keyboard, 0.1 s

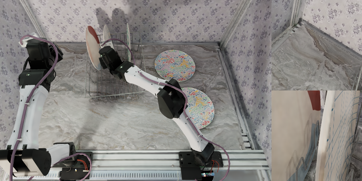R -150 752 662, -33 44 83, 93 1 37, 3. L -365 586 533, -34 43 84, 83 -28 48, 52. Camera 931, 0 86 51, 100 0 0

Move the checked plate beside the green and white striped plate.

R> a1 r12 w1 i1 j1 x3
